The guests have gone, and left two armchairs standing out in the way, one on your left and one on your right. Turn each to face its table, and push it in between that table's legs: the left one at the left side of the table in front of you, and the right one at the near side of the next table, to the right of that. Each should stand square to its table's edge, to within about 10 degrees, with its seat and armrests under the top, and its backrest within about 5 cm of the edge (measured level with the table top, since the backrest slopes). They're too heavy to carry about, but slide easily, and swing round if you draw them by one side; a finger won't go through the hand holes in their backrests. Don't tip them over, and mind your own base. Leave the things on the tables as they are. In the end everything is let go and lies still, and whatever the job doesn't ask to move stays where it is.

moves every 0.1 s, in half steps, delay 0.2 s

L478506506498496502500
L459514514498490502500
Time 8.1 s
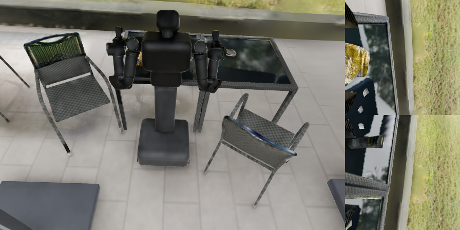C550 R587768686476529593597500525094e578789563 L420770687528528592596498471094e425790562

L426524521496482504500
L408530525495480507500e460488504
L390534523493476507500e452484505
L379542514488472505500
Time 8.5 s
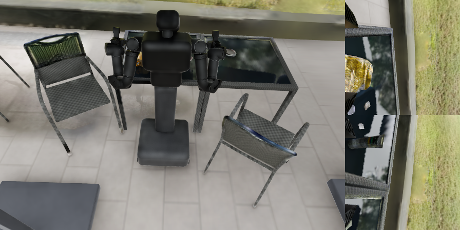C550 R587768686476529593597500525094e578789563 L409774690519530593598500480094e423790564

L376544504486472503500
L375540496486472503500
L376544484484470502500
L381548476482470498500
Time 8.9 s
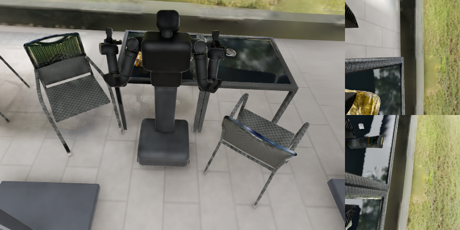C550 R587768686476529593597500525094e578789563 L385782692499539592600503500094e415788566

L388554463477470494500
L393558454475468492500
L408568445473468489500
L421578437470468483500e474492525
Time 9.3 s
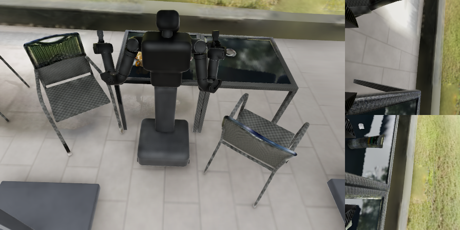C550 R587768686476529593597500525094e578789563 L361794685481553583598503521094e410787571

L447590433468468477500
L467600433465468473500
L493590448471476473500
L499578454476480476500
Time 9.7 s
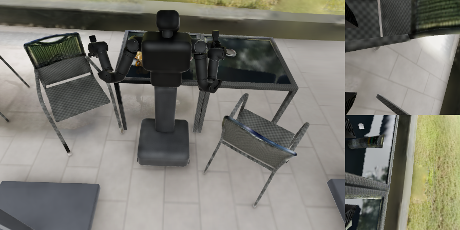C550 R587768686476529593597500525094e578789563 L347812672472574561590497544094e405785576

L502564462480486484500
L505550473487490487500
L505524487493496493500
L502508496e492492497
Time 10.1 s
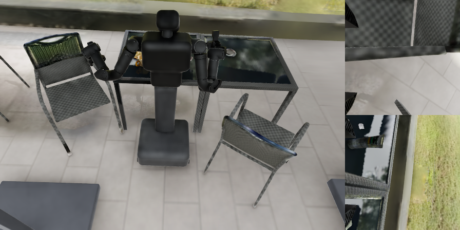C550 R587768686476529593597500525094e578789563 L347827664477586546583492556094e400782577

hold
hold
hold
hold
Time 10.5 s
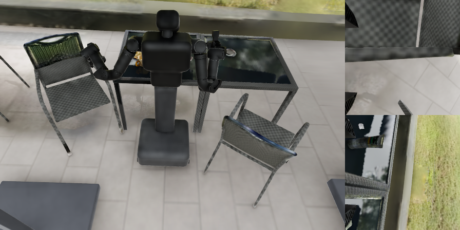C550 R587768686476529593597500525094e578789563 L348829663479587544582492557094e399781576

L500528500500500500478
L500554498500500500478
L505570491496500500482
L505570493498500500492e493482471
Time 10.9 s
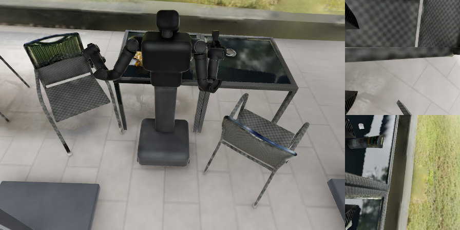C550 R587768686476529593597500525094e578789563 L347832664478587545582491557086e399781575

L506568495e491482475
L503572488
L503542494498500498460
L504514498498500498460
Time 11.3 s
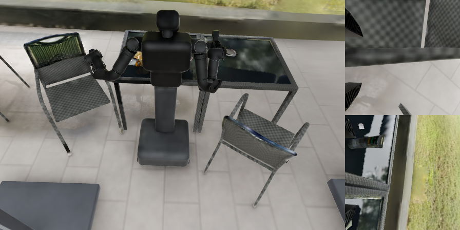C550 R587768686476529593597500525094e578789563 L347845663478587544582492557072e399778570

L500500500500500500460
L500500502500500500460
L502500502500500500466
L505498506502500498472
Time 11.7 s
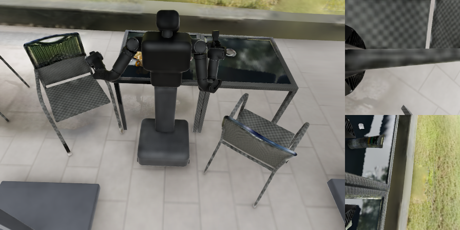C550 R587768686476529593597500525094e578789563 L347849662478588543582492557031e399778569

L504498504502500498472
L504498504500502500472
L501496506
L497496506
L487492509
L481488512
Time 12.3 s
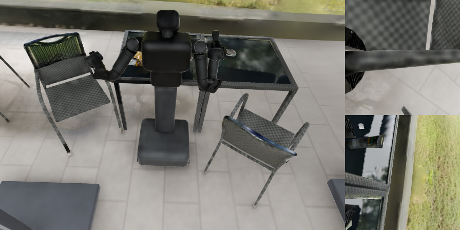C550 R587768686476529593597500525094e578789563 L347849662478588543582493557029e398778570

L469484515500500500490
L460478518
L446478523
L440478528500500504490
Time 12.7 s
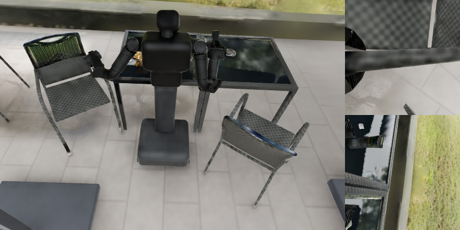C550 R587768686476529593597500525094e578789563 L346849663482589542582491556029e395777573

L433478537501498506490
L430478541501494506490
L431478553503490506490
L432480561501488506490
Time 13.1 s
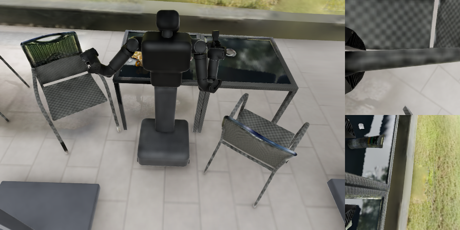C550 R587768686476529593597500525094e578789563 L338849667483590540582491557029e390773580

L449480573500488504490
L466480580500486504490
L479480556502490504490
L495480555502492502490
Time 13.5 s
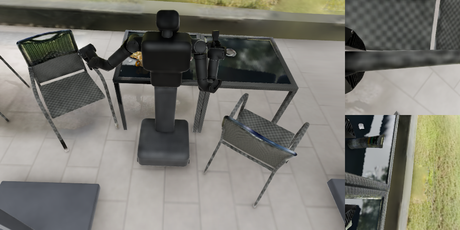C550 R587768686476529593597500525094e578789563 L330848678480591537577492563029e386770594

L504480566502488502490
L504482556504492502490
L514482557504492500490
L520482564502490502490
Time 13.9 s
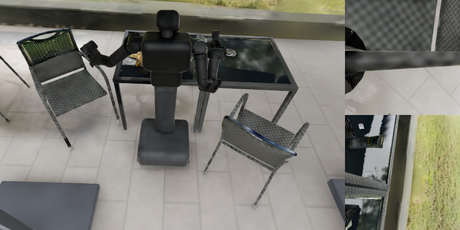C550 R587768686476529593597500525094e578789563 L331848687477591534573493568029e388771606

L519482554504494500490
L525484554504494498490
L528484558502490500490
L523484548504494500490
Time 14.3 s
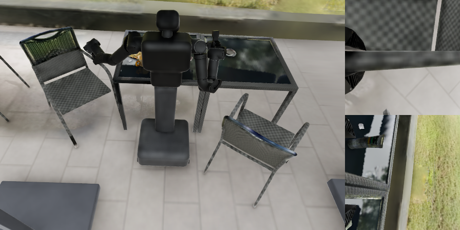C550 R587768686476529593597500525094e578789563 L335848696476592532569493572029e391772614

L531486551506496497490
L534488555502492500490
L527488548502494500490
L533488551504496498490
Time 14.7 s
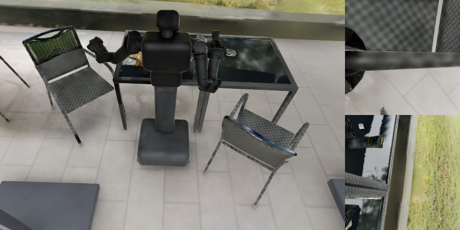C550 R587768686476529593597500525094e578789563 L341847704474592529566494575029e395773621

L537488553502492498490
L528488543502494498490
L537490549504496496490
L539492550502494498490
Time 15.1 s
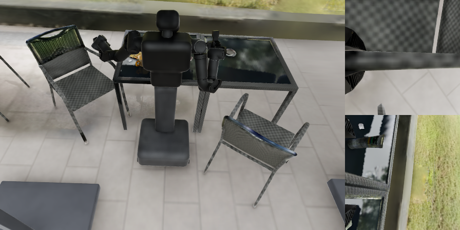C550 R587768686476529593597500525094e578789563 L348847712474593528562494578029e400773628

L534492543
L538492542502498498490
L534494543500494498490
L537494545
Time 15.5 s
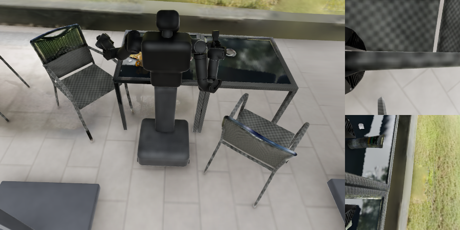C550 R587768686476529593597500525094e578789563 L354847719474593527559493580029e404771634

L534494539502498496490
L527494531
L523494528502498498490
L520494524
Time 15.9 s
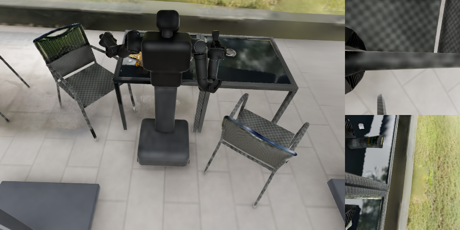C550 R587768686476529593597500525094e578789563 L360846725474593525557494582029e407769640

L516494521
L514494519500498498490
L514494519
L514494517
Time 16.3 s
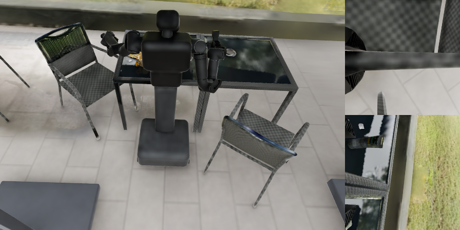C550 R587768686476529593597500525094e578789563 L362846728475594524556493583029e409767642

L512494517
L512494517
L509494513502500500540
L507494509502500500540
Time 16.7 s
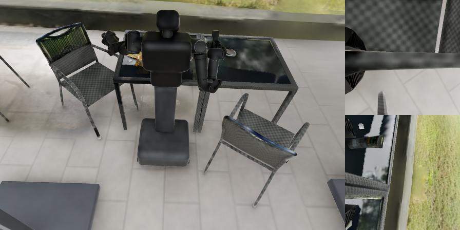C550 R587768686476529593597500525094e578789563 L364846730475594524555494583029e409765645

L505496508502500500540
L496502496500500500536
L495502494498498500522
L495502494498498502513
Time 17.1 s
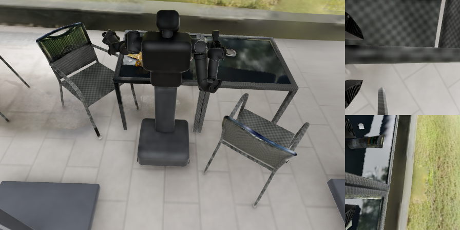C550 R587768686476529593597500525094e578789563 L366845733476594526555492583069e410764645

L498502498500500502505
hold
L500504496
L500500498
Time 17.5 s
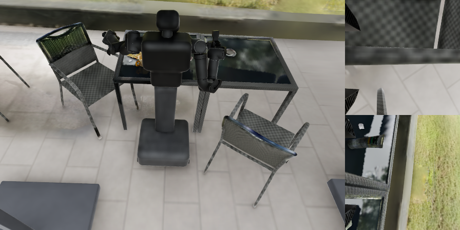C550 R587768686476529593597500525094e578789563 L365845732475593525555492583087e410765645

hold
hold
hold
hold
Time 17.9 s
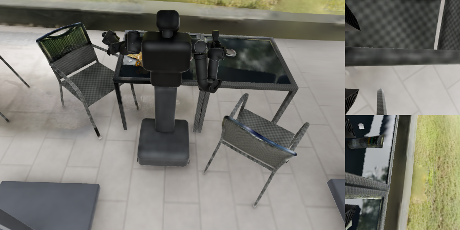C550 R587768686476529593597500525094e578789563 L365845732475593525555493583087e410765645

hold
L500478500500500498507
L500454500500500498507
L484420498502498500506
L473402489
L443426473510474495500
L424456461515450488500
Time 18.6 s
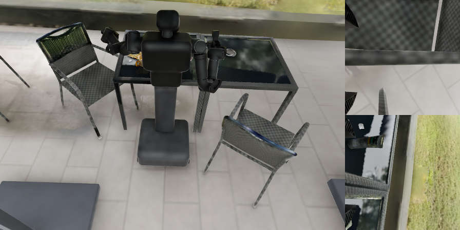C550 R587768686476529593597500525094e578789563 L364834730476594524555493583094e410766644

L412488442515442484500
L407498437515442484500
L402502427515442484500
L404502425517442484500
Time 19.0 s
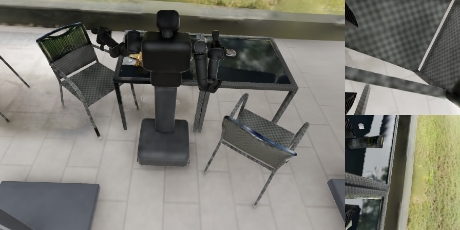C550 R587768686476529593597500525094e578789563 L348826722475594524524482595094e409769641

L406502419517442486500
L411502416517442486500e495504492
L415504414517442486500e498502496
L424500419521442486500
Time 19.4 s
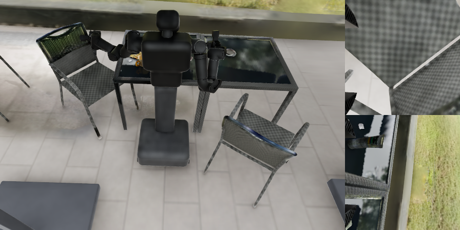C550 R587768686476529593597500525094e578789563 L329827706475594524480471594094e406771637

L427500415519442486500
L429500411519442486500
L435500412521442488500
L439500412521442488500
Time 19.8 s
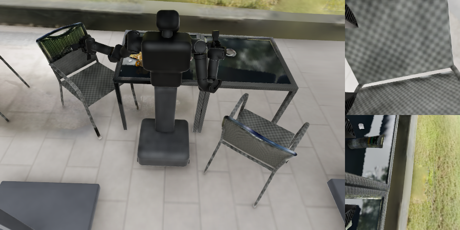C550 R587768686476529593597500525094e578789563 L313828688474593525441464573094e405771635

L445500411521444488500
L447498411521444488500
L453500412523442488500e485478508
L457500412523442490500e481474508
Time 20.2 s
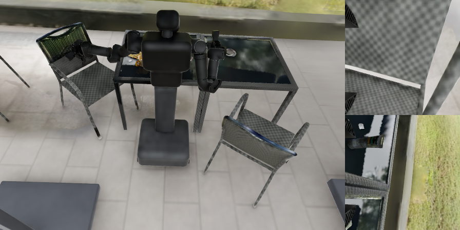C550 R587768686476529593597500525094e578789563 L301828669471592527415463537094e402770634

L466500417525444487500
L467500415525444487500
L472500418527444489500
L478502424527446489500
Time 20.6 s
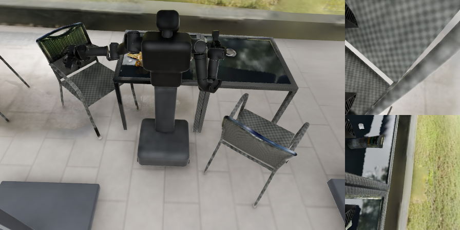C550 R587768686476529593597500525094e578789563 L293829650468590528405468493094e398766634

L483502427527446487500
L485500429529446489500
L491500447527454491500
L496500456521462492500
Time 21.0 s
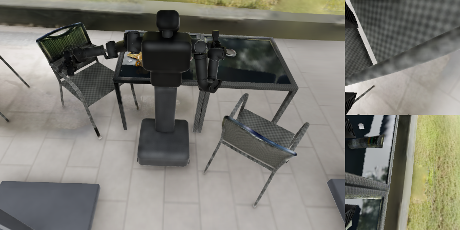C550 R587768686476529593597500525094e578789563 L288829633463587531415481451094e393762632

L497498470517472492500
L498498478514480495500
L497498490508490497500
L500500500
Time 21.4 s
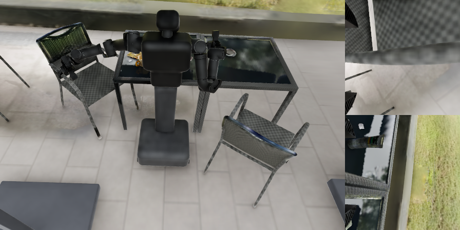C550 R587768686476529593597500525094e578789563 L287829624459585534429494430094e390758631

hold
hold
hold
L500526504500500500478
L500554502500500500478
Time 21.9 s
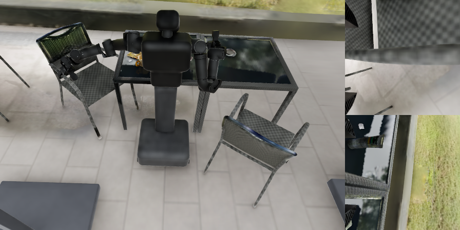C550 R587768686476529593597500525094e578789563 L287829623459585534431496428094e389757630

L502566500500500500481
L502564496500500500492
L502566498
L500566498
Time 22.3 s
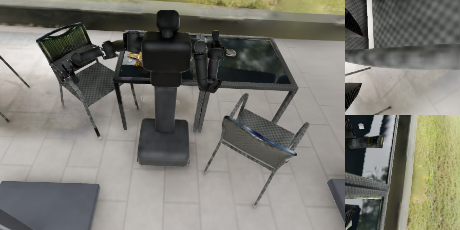C550 R587768686476529593597500525094e578789563 L287839624459584534431496427072e389760627

L502538498500502500460
L502512498500502500460
L500500496498500500460
L500500498498500500460
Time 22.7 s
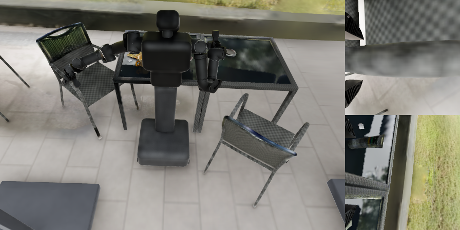C550 R587768686476529593597500525094e578789563 L287849624459584535431496428055e388763622

L498500498498500500467
L495498494498498500473
L495498494498498500473
L495498492498500502473
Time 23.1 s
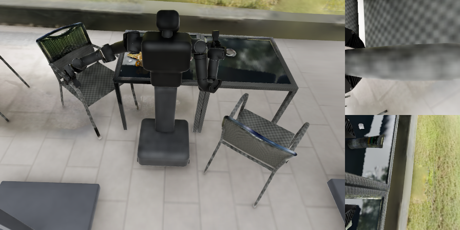C550 R587768686476529593597500525094e578789563 L288850625459584535431497428028e388763622

L500496496498498500490
L504496500
L511494507498496498490
L513492513498496498490
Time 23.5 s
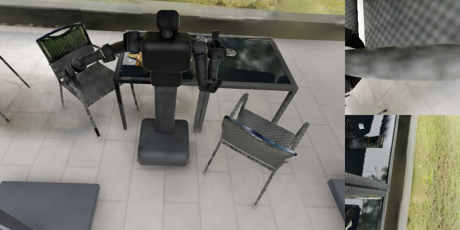C550 R587768686476529593597500525094e578789563 L288850625459585534431496428028e388763623

L518490522498496496490
L521488530498496496490
L524488540498496496490
L527488546497496494490
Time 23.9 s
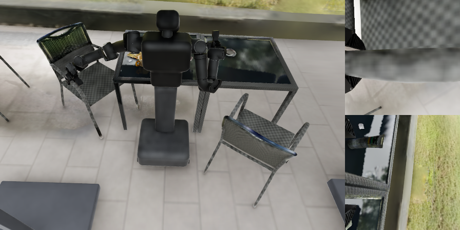C550 R587768686476529593597500525094e578789563 L292850625461587529434495425028e391762628

L533488549497494494490
L537490553497494494490
L540490558497494492490
L544490562495494490490
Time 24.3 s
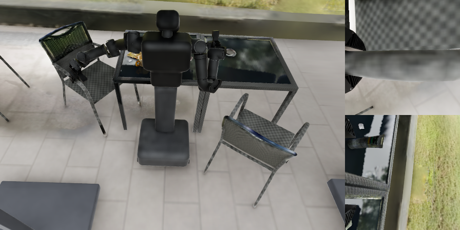C550 R587768686476529593597500525094e578789563 L299849632464590523438495422028e396760636

L547490568495494490490
L549492570497494488490
L529492549499498494490
L531494549499498494490
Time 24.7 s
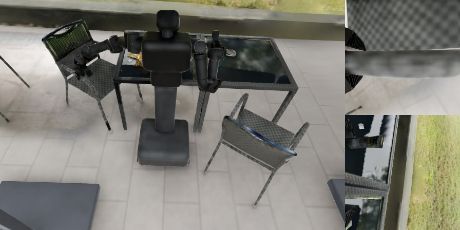C550 R587768686476529593597500525094e578789563 L309849641470594515443495418028e401756644

L543494552497494490490
L533494547499498492490
L539494550499498492490
L551494547497494490490
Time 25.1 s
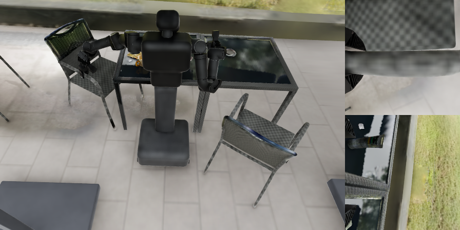C550 R587768686476529593597500525094e578789563 L317849647475596510447495416028e403752648

L538496540499496492490
L542496540501496492490
L558496538499492490490
L546496534499496492490
